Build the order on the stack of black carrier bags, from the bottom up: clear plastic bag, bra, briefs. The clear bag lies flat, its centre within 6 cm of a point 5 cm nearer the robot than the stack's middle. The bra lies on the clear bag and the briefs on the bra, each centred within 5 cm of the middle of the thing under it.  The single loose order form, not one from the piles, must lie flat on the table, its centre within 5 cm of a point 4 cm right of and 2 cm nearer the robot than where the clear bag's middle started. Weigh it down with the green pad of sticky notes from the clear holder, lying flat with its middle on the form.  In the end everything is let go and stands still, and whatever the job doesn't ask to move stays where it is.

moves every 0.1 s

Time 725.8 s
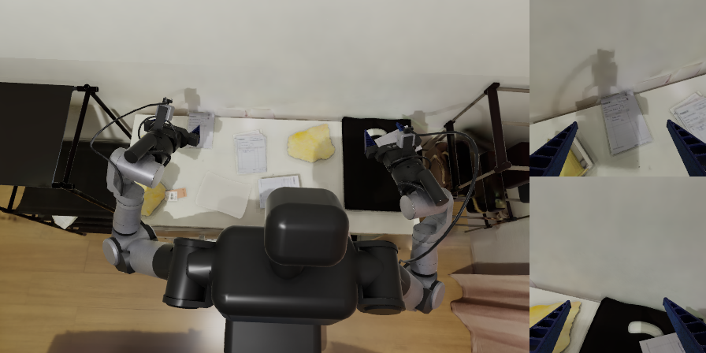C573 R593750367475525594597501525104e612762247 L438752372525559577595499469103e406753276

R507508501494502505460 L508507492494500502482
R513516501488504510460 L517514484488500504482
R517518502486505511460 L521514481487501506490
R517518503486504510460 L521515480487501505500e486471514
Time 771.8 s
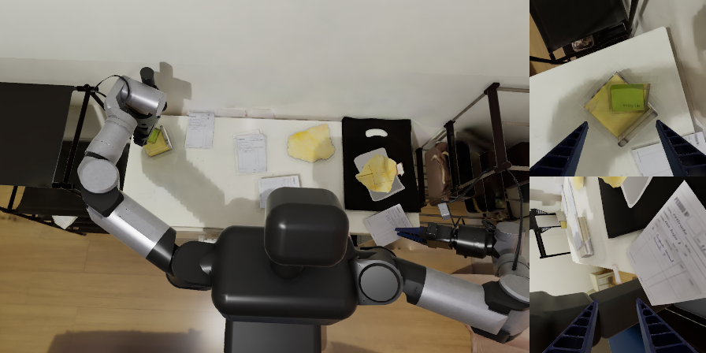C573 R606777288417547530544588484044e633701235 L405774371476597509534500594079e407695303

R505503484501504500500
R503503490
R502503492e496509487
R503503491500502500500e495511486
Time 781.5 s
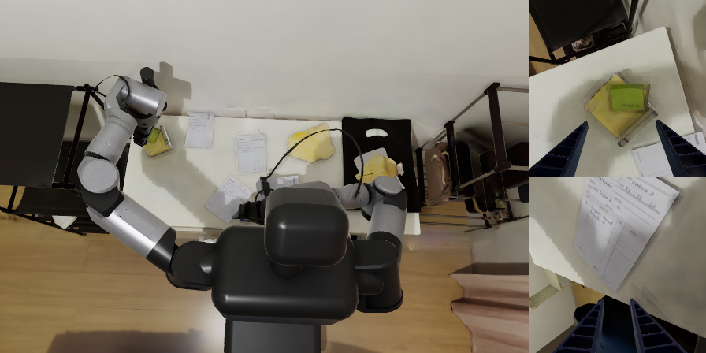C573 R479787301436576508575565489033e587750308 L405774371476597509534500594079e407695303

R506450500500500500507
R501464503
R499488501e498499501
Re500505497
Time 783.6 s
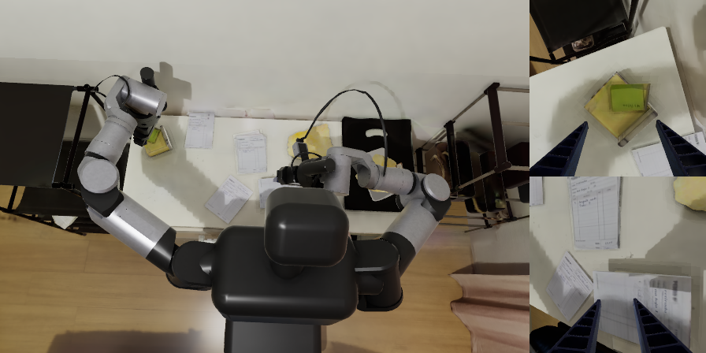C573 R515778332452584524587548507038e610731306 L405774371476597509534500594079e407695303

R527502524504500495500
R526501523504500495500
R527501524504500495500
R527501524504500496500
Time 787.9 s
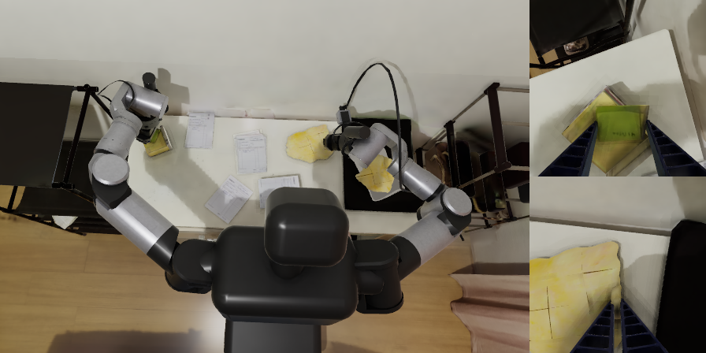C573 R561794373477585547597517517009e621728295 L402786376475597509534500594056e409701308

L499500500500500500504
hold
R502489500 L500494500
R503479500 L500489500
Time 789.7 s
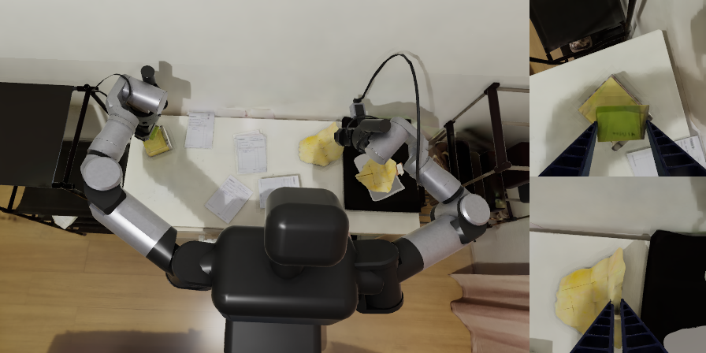C573 R567775369474584548596523513009e627719290 L406775373476597509533499594056e408695305

R514475479500505507493 L518500486
R515476479500505506493 L518501485
R516476478500505506493 L518501486
R515476479500505506493 L517500486
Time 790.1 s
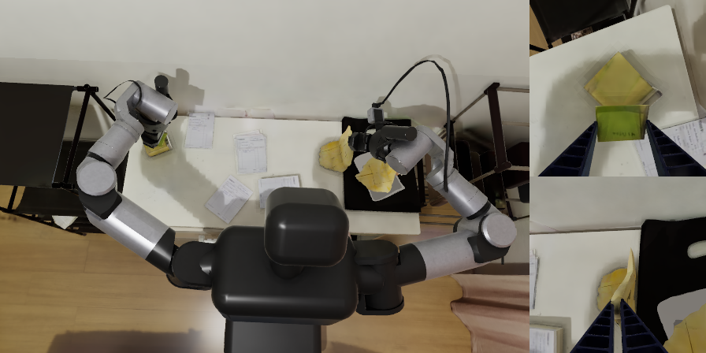C573 R572764360469581550594533506009e633707277 L413775367476597509533500594056e406694302

R516476479500506506493 L517500486
R515477479500505506493 L518500486
R509483482499503505493e501480472 L519500485
R512490487499504502493e508530484 L511500491
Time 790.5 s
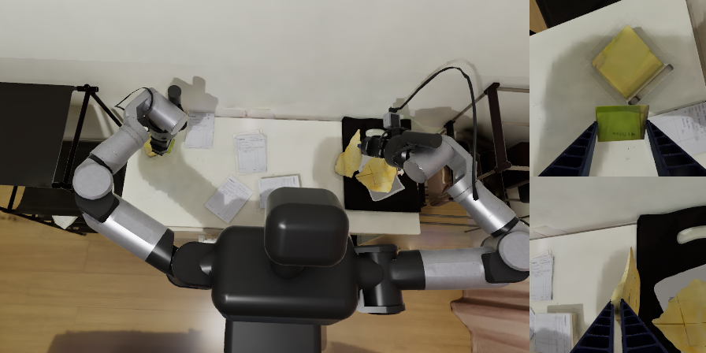C573 R577756353465579551592540501009e634694264 L420776361476597509533500594056e405692300

R515482483500506506493e511555479 L512500491
R516477483501505506493 L514499490
R518487485501504505493 L521500484
R523497486500504505493 L524500481
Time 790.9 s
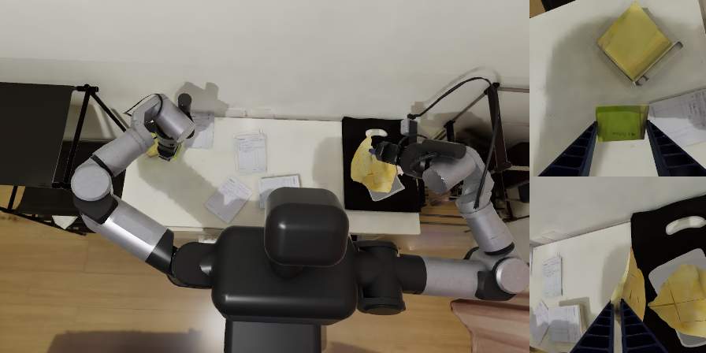C573 R584750346463576553588547495009e637712256 L426776356475597509533500594056e404692299

R526509490500503504493 L527500479
R526517495 L526500479e500503501
R525522496499502501493 L526500479e501504503
R525523496 L527502478
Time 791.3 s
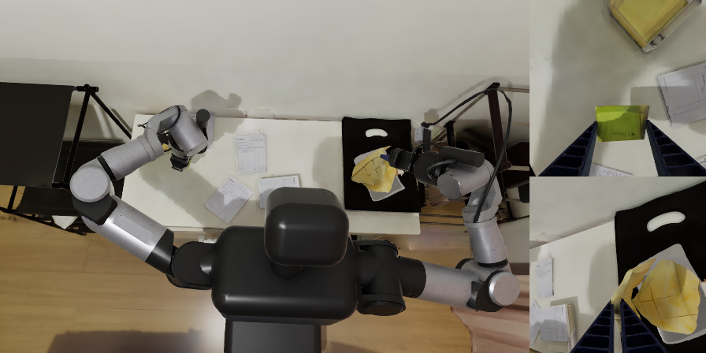C573 R594756344462575555587549494009e636721249 L437776347475596509533500595056e405692300

R525523496499502501493 L528502479
R525524496 L528501479
R525524496499501502493 L528500479
R526524495 L528500479
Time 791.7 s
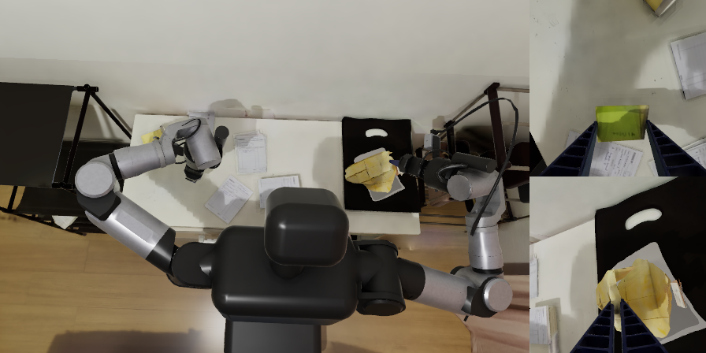C573 R605765343461574555586550493009e634727246 L448776338475597509533500595056e408692303

R525523495499502502493 L527500479
R525523495 L527501478
R525523496 L527503478
R525524496499502502493 L527505479
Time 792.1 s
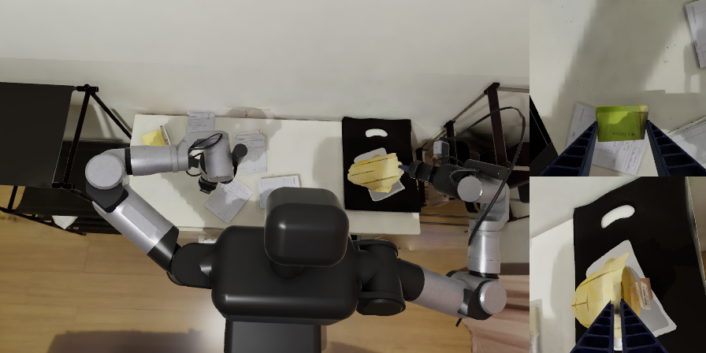C573 R615774342461574555585551492009e633731244 L459778330475597509533500595056e413692309

R524523496499502502493 L525510480
R524523495 L523515481
R514513497500501501517 L520520483
R505506498499501501517 L518524484
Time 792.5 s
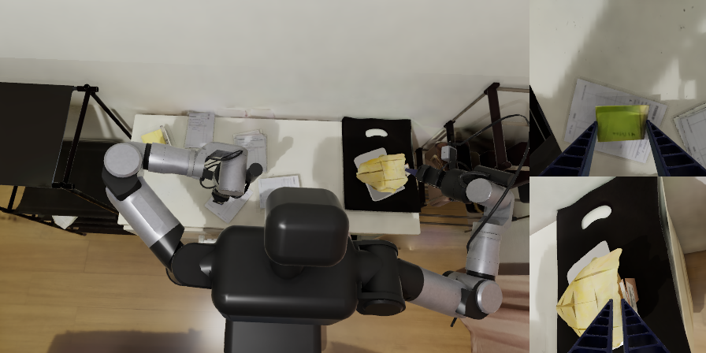C573 R622780342461573556584553491017e632733244 L468784323475596510533499594056e420696315

R506494497499500501513 L517527484e517523516
R513486494 L516528484e517526514
R512473497499501499515 L509518490
R508466499500501499514 L502509496
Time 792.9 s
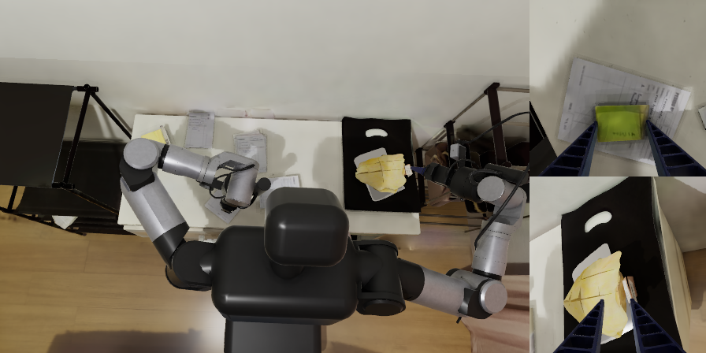C573 R626772340461573556584553490034e633729245 L472793319475596509534500594056e426703320

R504464499500500500508 L501505499
R503478499 L501503499
R502493500 L501503499
L501505500
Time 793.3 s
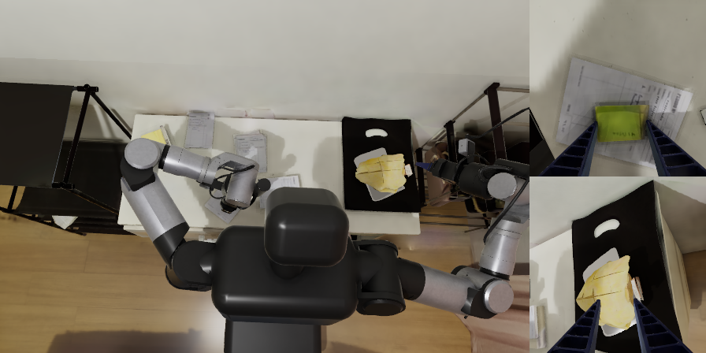C573 R627764340461573556584553490038e634725246 L472794319475596509534499594056e426704320

L501504499499500500524
L501501499499500500524
L501500499500500499515
hold
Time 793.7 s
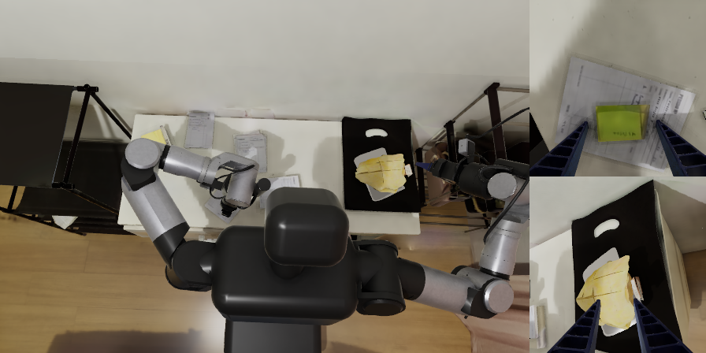C573 R627765340461573556584553490038e634725246 L472794319475597509534500594079e426704320

hold
hold
hold
L501490500
L500480500
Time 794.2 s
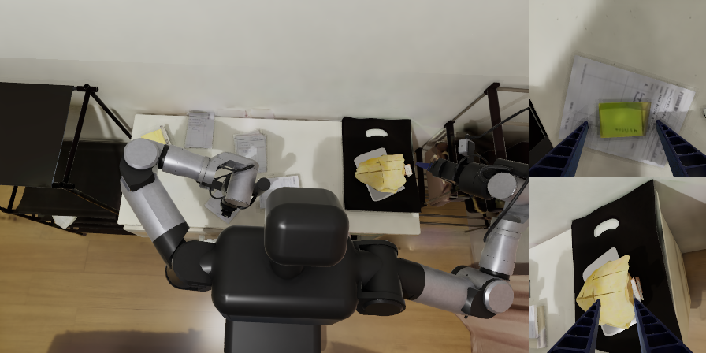C573 R627765340461573555584553490038e634725246 L472792318476597508533500594079e425703320

L496471506
L492467509
L491466512
L495479508
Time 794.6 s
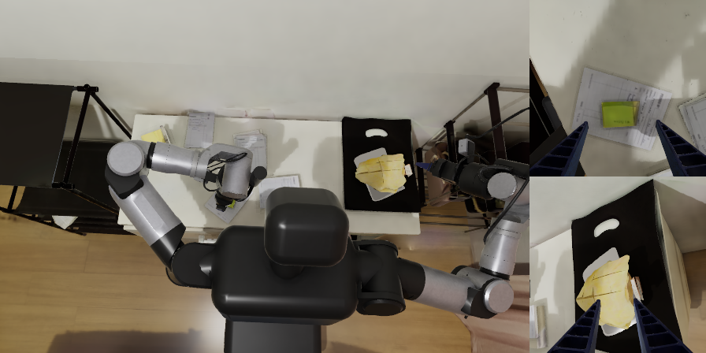C573 R627765340461573555584553490038e634725246 L470781320476597508534501594079e421696316

L491481510
L484476511
L483474514
L481478514
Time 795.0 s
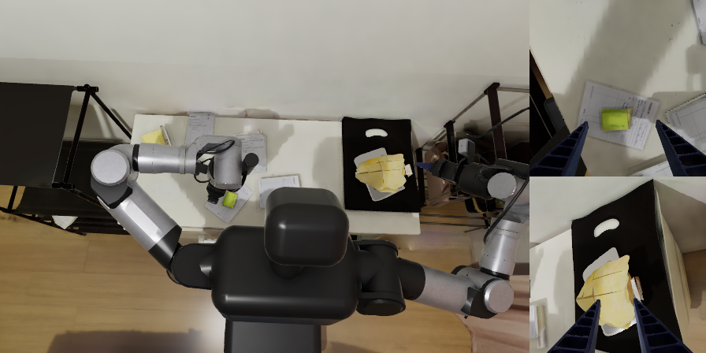C573 R627765340461573555584553490038e634725246 L464771325476597509534500594079e415691310

L478480515
L475481516
L475482516
L485490510
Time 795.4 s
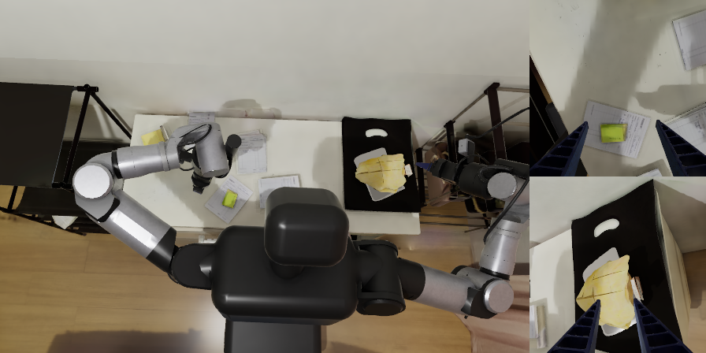C573 R627765340461573555584553490038e634725246 L454764331476597509534500594079e409688303

L487491508
L484490509e494491488
L483489510e494491488
L491494506
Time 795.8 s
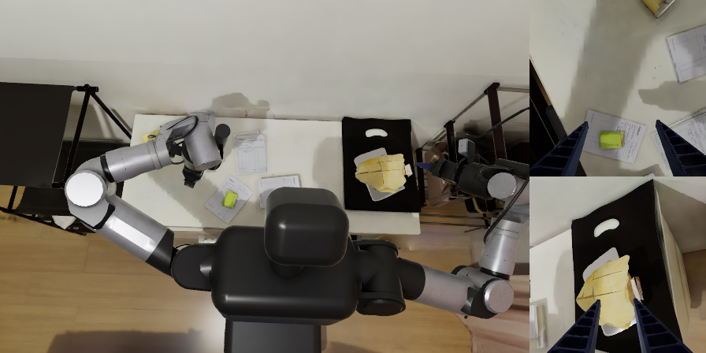C573 R627765340461573555584553490038e634725246 L449761334476597509534500594079e406686299

L493495504
L492495504
L491494505
L493495504
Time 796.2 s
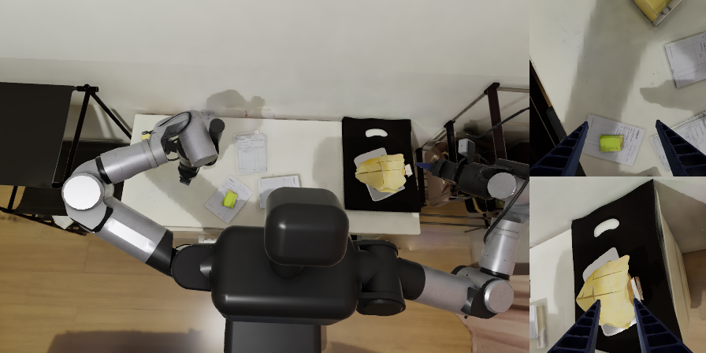C573 R627765340461573555584553490038e634725246 L446759335476597509534500594079e405686297

L494496503
L495496503
L496496503
L496496503e501493496
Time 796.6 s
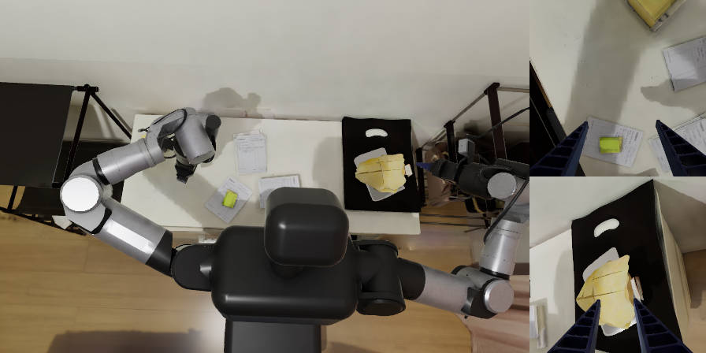C573 R627765340461573555584553490038e634725246 L444758337476597509534500594079e405685296

L495497503e501493496
L496498502
hold
hold
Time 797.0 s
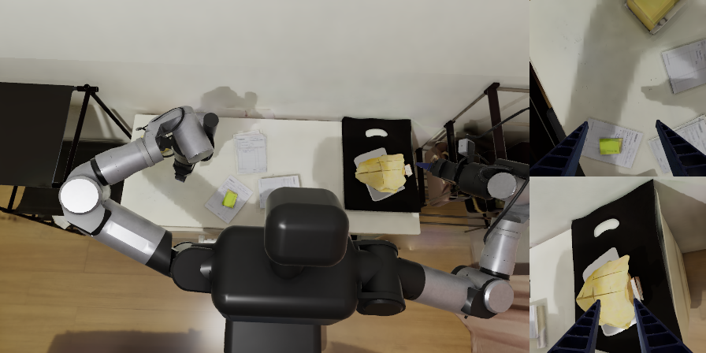C573 R627765340461573555584553490038e634725246 L443757337476597509534500594079e405684295

hold
hold
hold
hold
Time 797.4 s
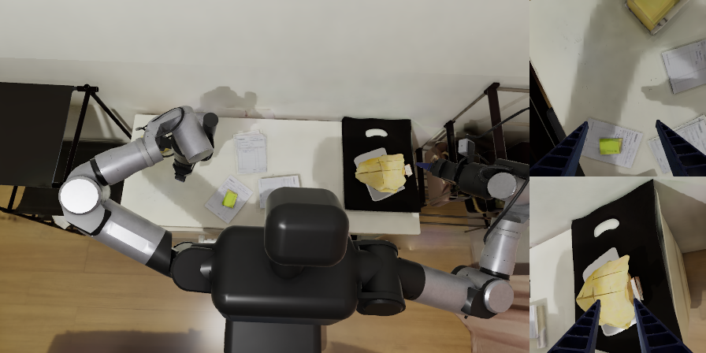C573 R627765340461573555584553490038e634725246 L443757337476597509534500594079e405684295

hold
hold
hold
hold
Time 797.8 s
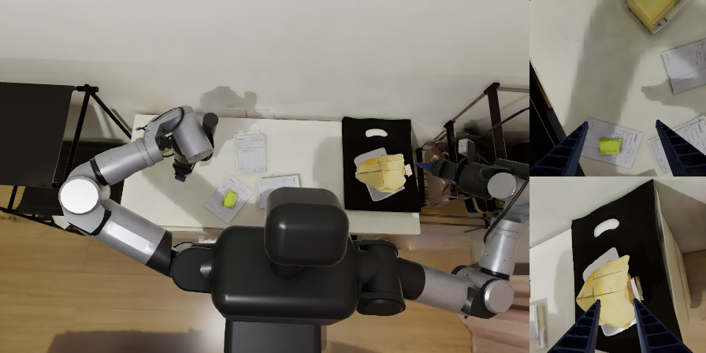C573 R627765340461573555584553490038e634725246 L443757337476597509534500594079e405684295

hold
hold
hold
hold
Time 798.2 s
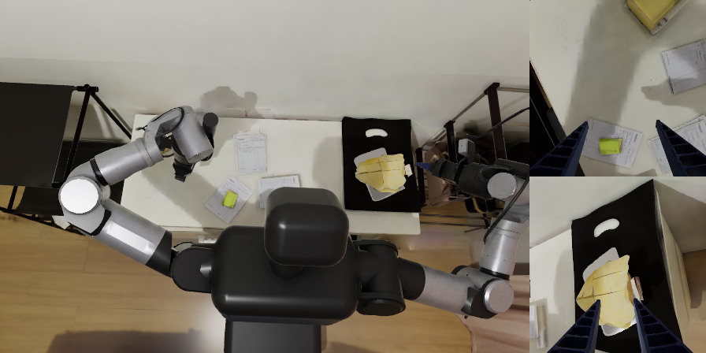C573 R627765340461573555584553490038e634725246 L443757337476597509534500594079e405684295

done
